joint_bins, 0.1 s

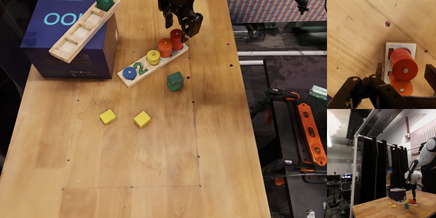R joints -4 12 -12 -125 4 137 -63, 537 -153 65, 0 0 -100, -70 72 0, 60. Camera 530 328 552, 4 -45 -89, -100 -9 0

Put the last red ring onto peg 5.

128 124 128 128 126 124 129 186
